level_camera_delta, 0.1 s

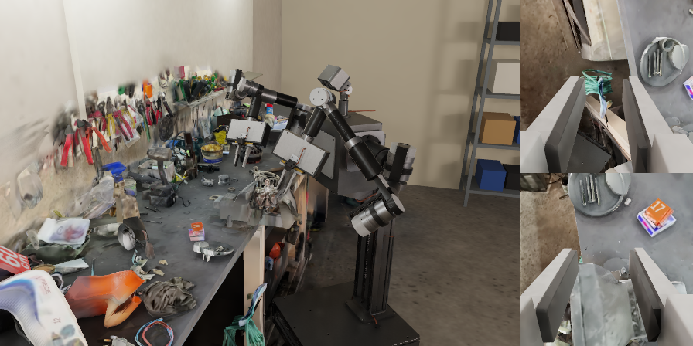R -74 544 1591, -25 82 -52, -89 2 45, 27. L 69 519 1289, -43 90 -9, -81 -34 47, 18. Camera 805, 0 34 94, 100 0 0

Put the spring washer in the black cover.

R481551553510510495501 L499502501500500500499
